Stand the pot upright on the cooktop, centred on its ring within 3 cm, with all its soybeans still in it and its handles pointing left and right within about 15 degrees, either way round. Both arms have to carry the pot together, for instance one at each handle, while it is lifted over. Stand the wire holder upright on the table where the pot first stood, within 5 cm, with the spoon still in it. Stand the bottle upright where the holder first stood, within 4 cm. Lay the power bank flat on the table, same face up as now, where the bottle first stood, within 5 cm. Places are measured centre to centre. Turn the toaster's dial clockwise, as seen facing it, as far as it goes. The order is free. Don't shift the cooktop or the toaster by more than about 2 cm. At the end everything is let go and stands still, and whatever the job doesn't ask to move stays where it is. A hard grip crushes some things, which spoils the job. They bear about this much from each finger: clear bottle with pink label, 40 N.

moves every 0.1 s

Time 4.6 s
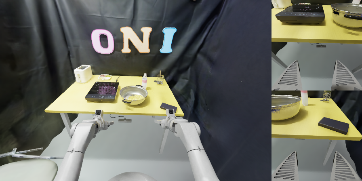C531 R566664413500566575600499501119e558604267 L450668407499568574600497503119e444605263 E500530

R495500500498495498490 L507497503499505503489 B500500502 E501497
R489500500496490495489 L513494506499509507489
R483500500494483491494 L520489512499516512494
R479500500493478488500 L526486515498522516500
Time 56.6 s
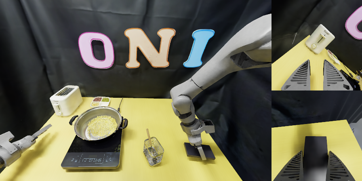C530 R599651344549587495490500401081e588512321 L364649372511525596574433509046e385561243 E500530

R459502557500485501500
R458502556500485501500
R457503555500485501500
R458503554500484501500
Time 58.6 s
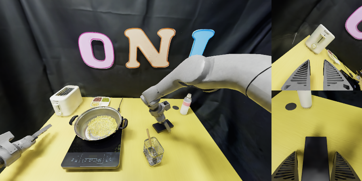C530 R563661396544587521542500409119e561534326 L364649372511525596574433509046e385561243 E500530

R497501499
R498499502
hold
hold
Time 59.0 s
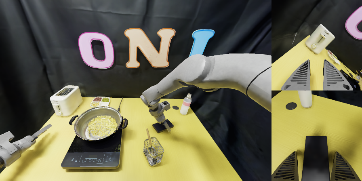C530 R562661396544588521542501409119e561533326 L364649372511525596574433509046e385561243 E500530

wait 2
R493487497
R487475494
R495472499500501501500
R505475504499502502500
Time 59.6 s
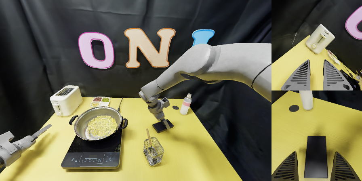C530 R559655395543588521543501410119e561527326 L364649372511525596574433509046e385561243 E500530

R514478507498504505500
R518480509498505508500
R513487506499504506500
R506495501
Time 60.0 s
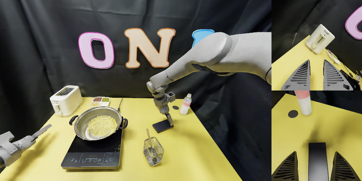C530 R565647399537591517538502408119e569520326 L364649372511525596574433509046e385561243 E500530

R501501497
R500501498
R499501498
R499501498
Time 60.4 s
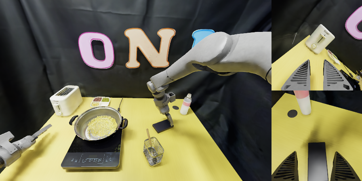C530 R565647398537591517538502407119e569520326 L364649372511525596574433509046e385561243 E500530

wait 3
B500506495
B499510490
B497515486
B496519484
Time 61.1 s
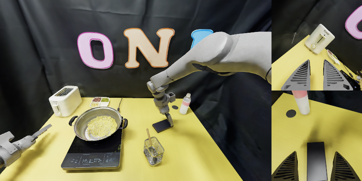C530 R565647398537591517537502407119e569520326 L364649372512525596574433509046e384561244 E500530

B495520483
B494521483
B494521483
B494521483
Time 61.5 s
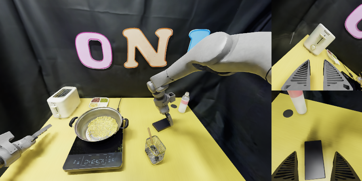C530 R562646399537591517537502407119e566519327 L361648374512525596574433509046e381560245 E500530

B494521483
B494521483
B494521483
B493521483
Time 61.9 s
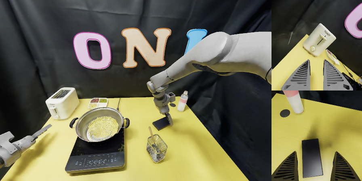C530 R563647399537591516537502407119e567520327 L362648375512525596574433508046e381561246 E500530

B493521483
B493521483
B493520484
B494520484
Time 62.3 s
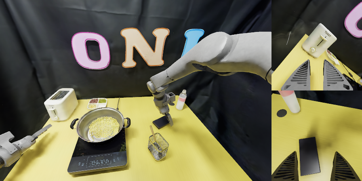C530 R563646398537591516537502407119e567519326 L363648374513525596574433508046e382560245 E500530

B494520483
B494520483
B494521483
B493521483
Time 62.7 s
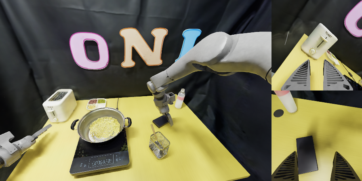C530 R563646398537591517538502407119e567519326 L362647372512525596574433509046e382560244 E500530

B493521483
B493521484
B493521483
B493521484
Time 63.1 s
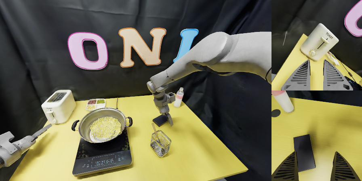C530 R563646399537591517537502407119e567519327 L362648374512525596574433509046e382560245 E500530

B494521483
B495516488
B496511493
B497506496
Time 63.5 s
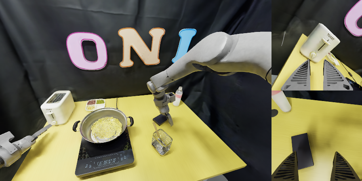C530 R563647400537591516537502407119e567519328 L362648375512525596574433508046e382560246 E500530

hold
hold
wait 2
L498509505498501501500
L497518511497502501500
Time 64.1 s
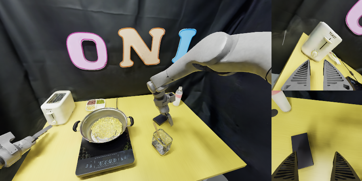C530 R563647400537591516537502407119e567519328 L362652375513528595575434509046e382562248 E500530

L496512522
L496504530500501501500
L497498530
L497495529
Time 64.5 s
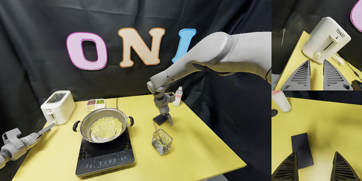C530 R563647400537591516537502407119e567519328 L360655383514530594576435509046e385566256 E500530

L498495522501500499495
L499496517501500499495
L500498511500500500492
L500499509500500500494
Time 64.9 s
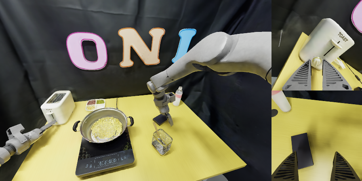C530 R563647400537591516537502407119e567519328 L359654390514529595575435509037e387568262 E500530

L500500504500500500492
L500500502500500500492
L501500500500500500492
L501500500500500500492
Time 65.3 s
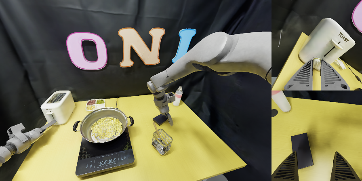C530 R563647400537591516537502407119e567519328 L359654391514529595575435509025e387568263 E500530

L500500500500500500492
L500500500500500500492
L500500500500500500495
L500500500500500500495
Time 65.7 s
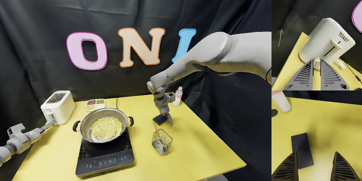C530 R563647400537591516537502407119e567519328 L360654391514529595575435509024e387568263 E500530

L500500500500500500506
hold
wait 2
L500500500499500509500
L500500500498500518500
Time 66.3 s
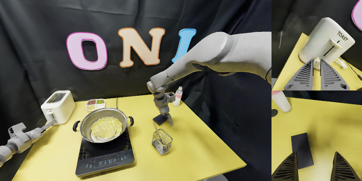C530 R563647400537591516537502407119e567519328 L359654392511531594580441510024e386567261 E500530

L501500498497501528500
L501500498497501533500
L501500497497501536500
L502500497496500537500
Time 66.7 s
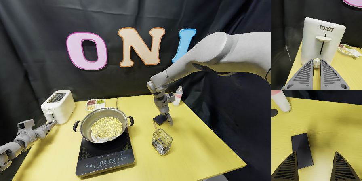C530 R563647400537591516537502407119e567519328 L359653392495537593598485512024e383562257 E500530

L502500498496500537500
L502500498496500537500e500499499
L503500499496501534500e502505500
L503502499497500531500
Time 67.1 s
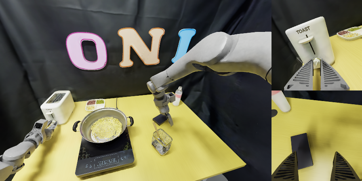C530 R563647400537591516537502407119e567519328 L359653391477536590594531511024e383561256 E500530

L503502500497500526500
L503502501497500522500
L503502501498500519500
L502502501498500517500
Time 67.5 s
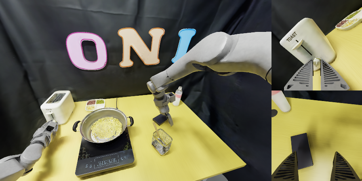C530 R563647400537591516537502407119e567519328 L360653391465529589576564509025e384564259 E500530

L500500500500500500500
L500500500500500500500
L500500498500500503500
hold
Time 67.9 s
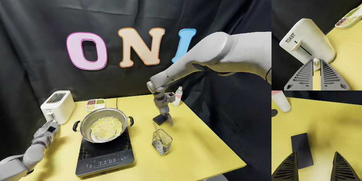C530 R563647400537591516537502407119e567519328 L360653391464528589575566509025e385565259 E500530

hold
hold
hold
L500500500500500500521
L500500500500500500521
